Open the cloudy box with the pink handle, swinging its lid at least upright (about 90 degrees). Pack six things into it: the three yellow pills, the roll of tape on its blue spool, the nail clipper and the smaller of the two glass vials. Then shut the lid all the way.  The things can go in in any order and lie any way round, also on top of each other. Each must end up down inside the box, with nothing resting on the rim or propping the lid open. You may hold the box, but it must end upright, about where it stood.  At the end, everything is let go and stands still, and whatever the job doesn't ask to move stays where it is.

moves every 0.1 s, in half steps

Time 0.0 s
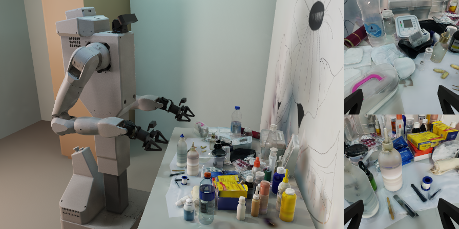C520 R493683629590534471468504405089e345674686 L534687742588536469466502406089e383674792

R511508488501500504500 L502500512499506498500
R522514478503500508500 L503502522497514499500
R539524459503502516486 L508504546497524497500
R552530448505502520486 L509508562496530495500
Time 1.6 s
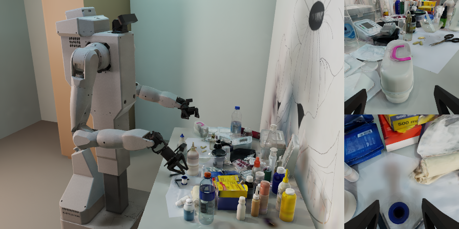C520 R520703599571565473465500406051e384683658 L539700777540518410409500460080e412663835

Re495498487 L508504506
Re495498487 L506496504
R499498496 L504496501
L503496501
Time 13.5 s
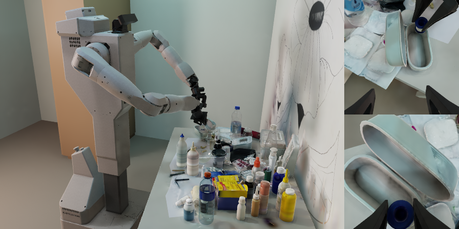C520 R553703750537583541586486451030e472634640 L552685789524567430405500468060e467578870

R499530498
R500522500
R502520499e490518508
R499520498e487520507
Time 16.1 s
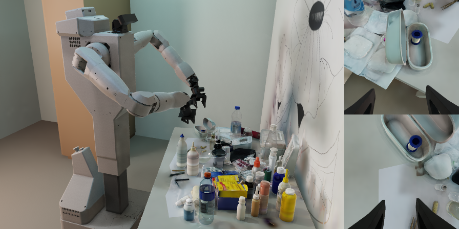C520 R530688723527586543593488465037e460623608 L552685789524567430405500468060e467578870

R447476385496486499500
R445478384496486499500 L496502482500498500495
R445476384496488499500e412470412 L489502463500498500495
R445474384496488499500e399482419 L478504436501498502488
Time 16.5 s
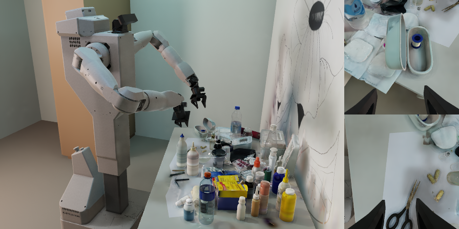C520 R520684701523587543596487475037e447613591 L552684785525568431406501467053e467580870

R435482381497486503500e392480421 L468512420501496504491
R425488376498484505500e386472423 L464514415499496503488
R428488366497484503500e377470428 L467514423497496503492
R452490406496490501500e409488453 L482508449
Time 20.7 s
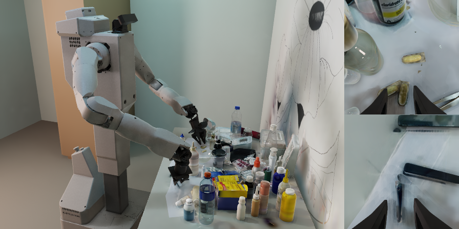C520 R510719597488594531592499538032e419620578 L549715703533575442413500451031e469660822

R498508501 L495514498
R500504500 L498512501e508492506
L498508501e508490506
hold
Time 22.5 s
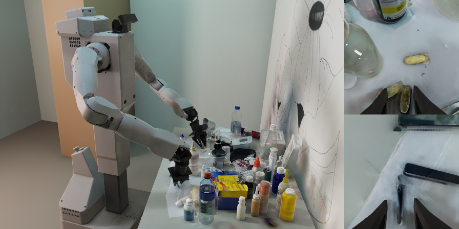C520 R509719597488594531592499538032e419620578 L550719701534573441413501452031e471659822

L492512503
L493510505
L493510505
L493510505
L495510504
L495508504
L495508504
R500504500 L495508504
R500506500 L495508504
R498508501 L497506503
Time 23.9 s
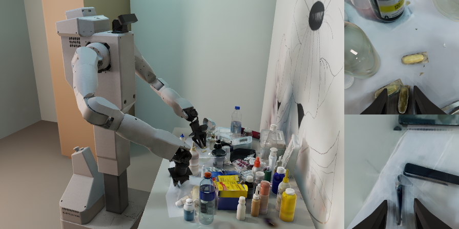C520 R510720597488594532592499539032e419621579 L550719701533574441412500452031e472659822

L498504501
L498504501
L495498504
L492492507
L491494510
L494494506
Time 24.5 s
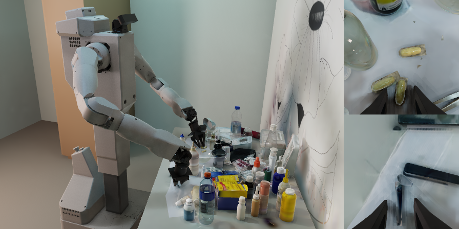C520 R510720597488594532592499538032e419621579 L548720703532575442412500452031e471658824

L501496502
L502498499
L504500499
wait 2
Le507494502
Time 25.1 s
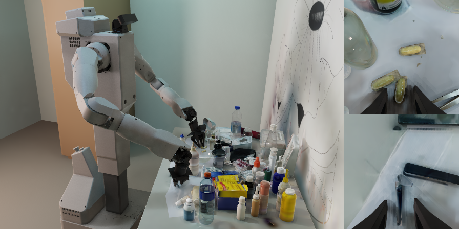C520 R510720597488594532592499538032e419621579 L547720704532574441412500452031e471658824

Le507494502
hold
hold
hold
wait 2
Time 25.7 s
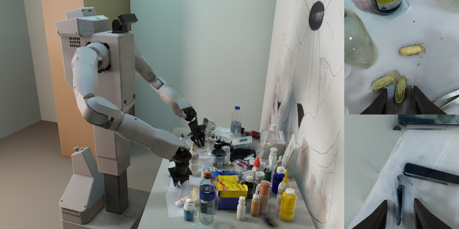C520 R510720597488594532592499538032e419621579 L547720704532574441412500452031e471657825

R497498499500500500469 L503500497499498498469
R495498498500500500469 L504500494499498498469
R500500500502500499483 L497500491498502501483
R501500502502500499495 L490500491499502503491
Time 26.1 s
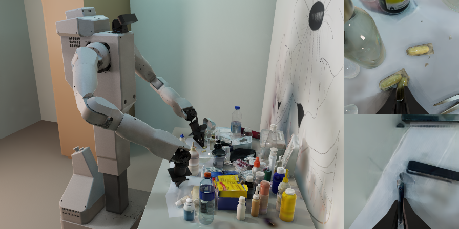C520 R509720596488594531593499538007e418620578 L550720705535574442413502450009e471657825

R499478504502498499495 L490480495499502503491
R498456507502498499495 L489462500501502502491
R488416508 L490428508503502501491
R479386507 L503398520502502495491
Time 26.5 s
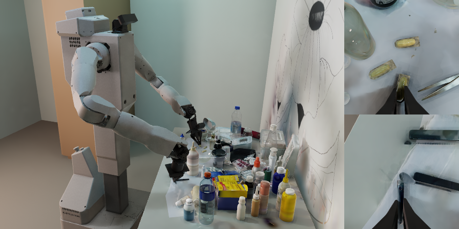C520 R505713599486594531592501539007e414617575 L544715707530578444412499452009e471655828

R467366520501504496495 L512400553507500491491e519440559
R450366532499506492495e410450466 L514420582516500490491e521426571
R448394569502504493495e422468476 L513442616527502493491
R453424597502502495495 L517450634531502491491
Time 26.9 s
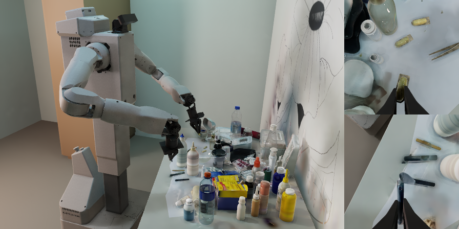C520 R500688607495595531594494534007e401608570 L544704725531584456412508453009e474641841

R472460631502500499495 L521460639533502491491
R493470649503500497495 L523464638533502493491
R507470654504500492495 L526474622529502492491e507408557
R507472654504500492495 L527484603525502491491e506422542
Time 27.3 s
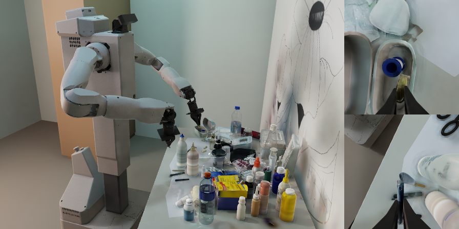C520 R498683635499595532594491531007e403610571 L546703754532592478412520457009e473625854

R504476638502500495495e544544523 L530494562512502492491
R504478626503500497495e547548526 L531500527504502492491
R498486598 L520506502
R495494572503498501495 L508506493
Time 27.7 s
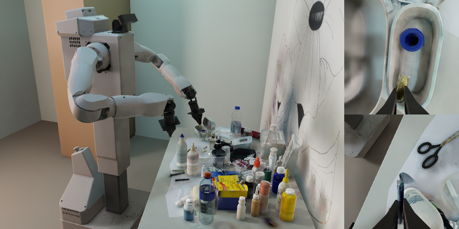C520 R499680658502594533595487530007e411617575 L549706763533593483412524459009e473620857

R499490540 L510492486496502495491
R498492524 L509486484496502495491e514488497
R500494511 L509484482496502495491e514488497
R500494506 L514478480494502496492
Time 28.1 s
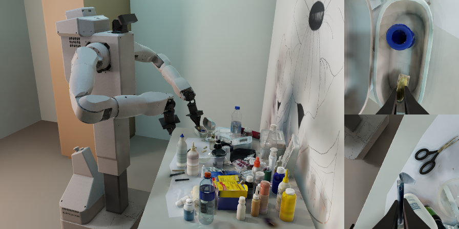C520 R499679661503594533595487530007e413618576 L546709762531594483411522459009e474620856

R499494504 L526470484495502491492
R499494503 L520474485495502493492
R499494503 L507488489
R499496503 L500496494
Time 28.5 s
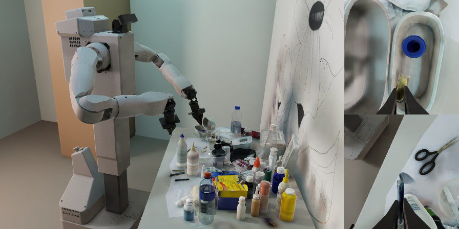C520 R499679661502594533595487530007e414618576 L550705761534592482412525459009e475619856

R499496503 L498498494
L501498496
hold
hold
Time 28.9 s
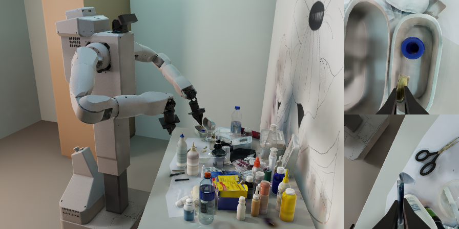C520 R499679662502594533595488530007e414618576 L550705760535592481412525459009e475619856

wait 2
L499502498
L499502496500502500492
L500510494500506500492
L501516491500508500492
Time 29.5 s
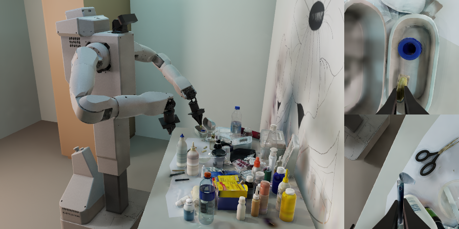C520 R499679662502594533595488530007e414618576 L550706760534592480411525462009e475619856

L502524493
L501528491500504500492e511504490
L498528494e512502492
L506518498
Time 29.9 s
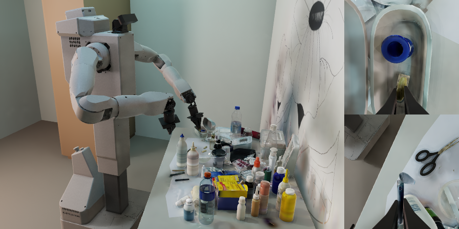C520 R499679662502594533595488530007e414618576 L548713759532592480409524465009e476620855

L514508497
L508510499
R508504516499500498495 L502508499
R514506533 L502506499
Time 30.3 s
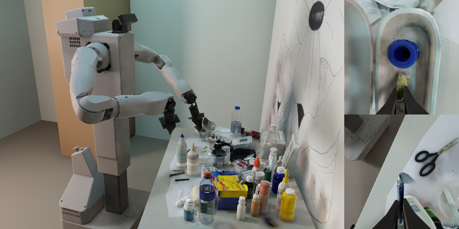C520 R499679663502594533595488530007e416619577 L550713759533592479410525464009e477621854

R527510565499502496495 L500504500500500500514
R538512584 L500502500500500500510e510488499
R544516601501500496495 L498502501500500500507e511486500
R545516605502500495495 L506494500
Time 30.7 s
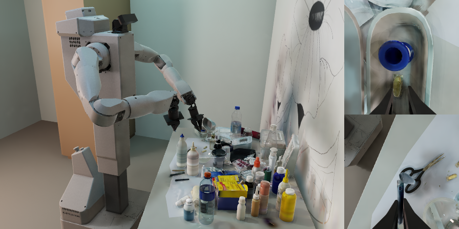C520 R506681680505594533595485529007e428625585 L549714758533592479410524465018e478620854

R547516604502502495495e571552569 L507478502
R547516604501502496495e570552573 L496470506
R540522609501502497495 L491440512
R543518610501502496495 L491414512
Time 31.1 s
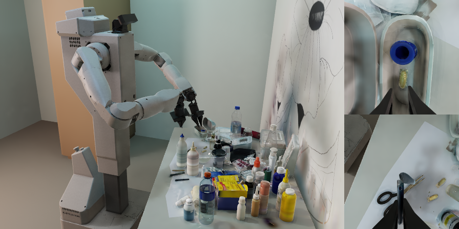C520 R516683700509594533595482526007e442634599 L549706759533592479410524465018e477616856

R544518608 L501404527494502500500
R546518607501502496495 L505412545486504503500
R546516607 L514440582475506509510
R544514608501502496495 L525460608468508511510
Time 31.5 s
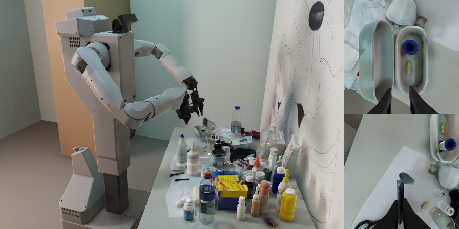C520 R525686721511594533595480525007e454639615 L550689765527588462406514468024e472602864

R544516608e547530598 L532476616469506509511
R543518606501502496495e542530602 L531484612473504507507
R540524607 L514494578480502509506
R543522606501502496495 L506502549484502508500
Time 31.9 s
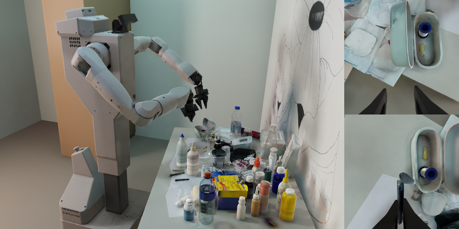C520 R533690741514593534595477523007e463643634 L556684784521581446405504470033e466591870

R549526597 L498504526487502507500
R547532592499502496495 L499506522493500505500
R544548571 L499506515
R541556558e504520583 L496506508
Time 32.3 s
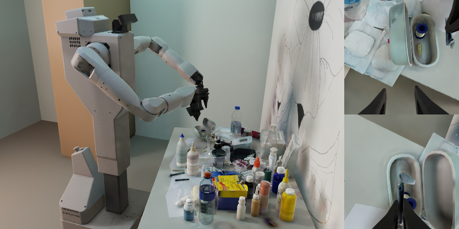C520 R543696757517593533594475523007e468645652 L556684786518579442404501472034e466590870

R533552535500502500495e498518562 L495506504
R522550520 L494506502
R515532507 L494506502
R513522506 L494506502
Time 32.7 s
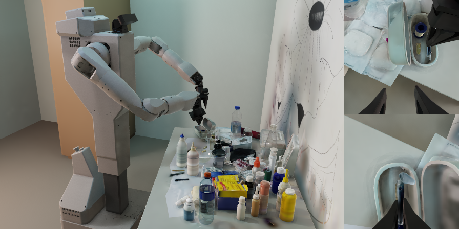C520 R547705761516593533595476522007e468647661 L555685786517579441404500472034e466590870

R508510504 L499504503
R503504503
hold
R501502497
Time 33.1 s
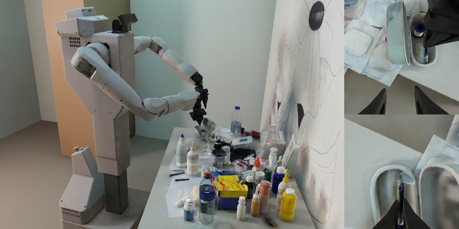C520 R548705762516593533595476522007e468647662 L555685786517579441404500472034e466590870

R503502497
R503504497
hold
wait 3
R501508497499502498495
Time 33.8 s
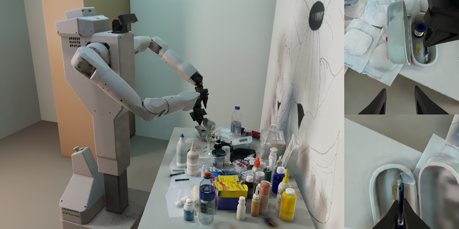C520 R548706761517593533594475522007e468647662 L556685786517579441404500471034e466590870

R502514495
R502524493500504500495
R501530491500506500495
R498532494
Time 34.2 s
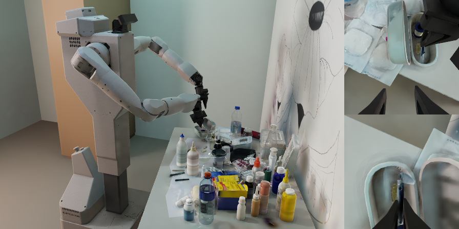C520 R549709761519593533595474519007e467648662 L556685786517579441404500471034e466590870

R496528499
R500522500
R499516503
R498510505
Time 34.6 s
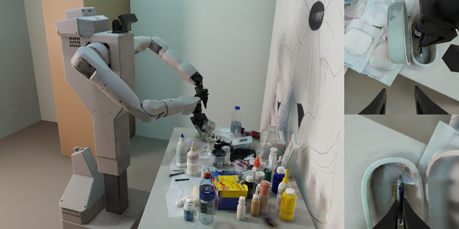C520 R549713760519593532595474518007e466650663 L556685786517579441404500471034e466590870

R497508503
R497506503
R498504501
R499502503500500500514
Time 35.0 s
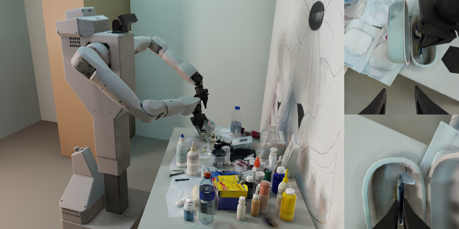C520 R549714760519593533595474518007e466650664 L556685786517579441404500471034e466590870

R499502503500500500511
R499502503500500500508
hold
hold
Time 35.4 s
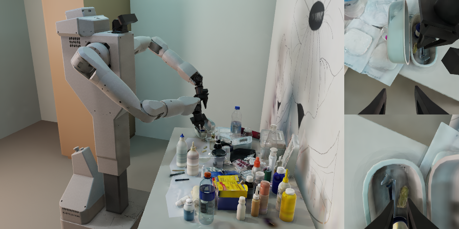C520 R549714760519593533595474518016e465650664 L556685786517579441404500471034e466590870

hold
hold
hold
R497480499
R497460499
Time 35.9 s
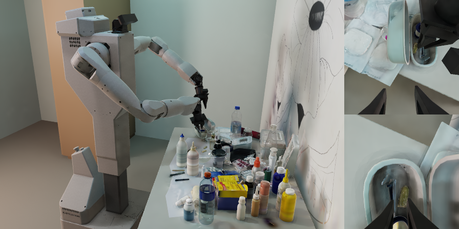C520 R548713760518593532595475518016e465650663 L556685786517579441404500471034e466590870

R488432491502502499500
R483412483502506499500
R468412456505512496500
R451424439508518493500
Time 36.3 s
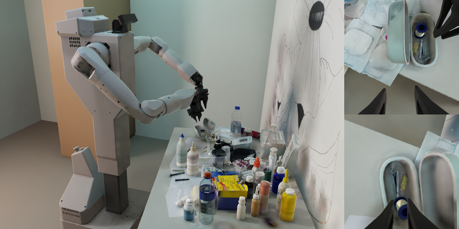C520 R543696757523591534595472512016e464649653 L556685786517579441404500471034e466590870

R439448416509520495500
R435472404508518499500
R435486400508518499506 L492500484499494498500
R442488395508518497506e404540415 L486502467497490499500
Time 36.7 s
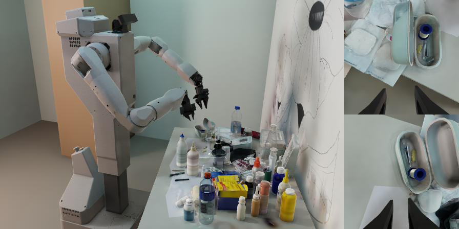C520 R532688740530588536595468498019e452654634 L556685785521579442405502468034e465590870

R445488392508518497507e398538419 L462506435496486499500
R440494394508516499505 L453512415496482499500
R437500393506516500506 L440518394494478500500
R440500390506516500505 L442518383493474498500
